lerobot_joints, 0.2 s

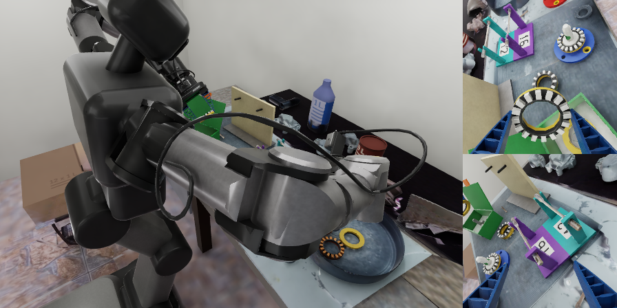R joints -51 -99 65 -94 12 -55 24, 375 -239 136, 23 83 -50, 70 -50 -51, 75. L joints -67 112 -79 -134 -26 -29 25, 284 156 146, 22 -75 -62, -89 10 -44, 63. Camera -111 -650 659, 42 67 -62, 84 -54 0
{"right_j1.pos": -51.2, "right_j2.pos": -98.6, "right_j3.pos": 65.3, "right_j4.pos": -94.4, "right_j5.pos": 11.6, "right_j6.pos": -54.7, "right_j7.pos": 23.6, "right_grip.pos": 74, "left_j1.pos": -66.8, "left_j2.pos": 112.3, "left_j3.pos": -78.6, "left_j4.pos": -134.5, "left_j5.pos": -26.4, "left_j6.pos": -28.8, "left_j7.pos": 25.3, "left_grip.pos": 63}

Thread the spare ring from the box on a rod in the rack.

{"right_j1.pos": -52.8, "right_j2.pos": -95.9, "right_j3.pos": 64.8, "right_j4.pos": -95.9, "right_j5.pos": 11.2, "right_j6.pos": -55.1, "right_j7.pos": 27.2, "right_grip.pos": 75, "left_j1.pos": -65.8, "left_j2.pos": 113.1, "left_j3.pos": -84.6, "left_j4.pos": -133.2, "left_j5.pos": -4.5, "left_j6.pos": -28.5, "left_j7.pos": 49.6, "left_grip.pos": 52}
